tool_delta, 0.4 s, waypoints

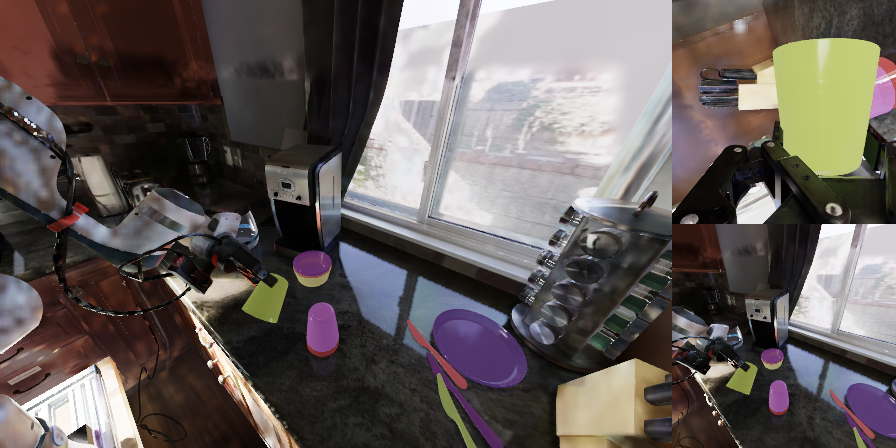R -132 358 367, 83 28 -47, -5 90 44, 63. Camera 504, 0 48 88, 100 0 0

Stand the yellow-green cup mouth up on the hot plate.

R493500500500499382460
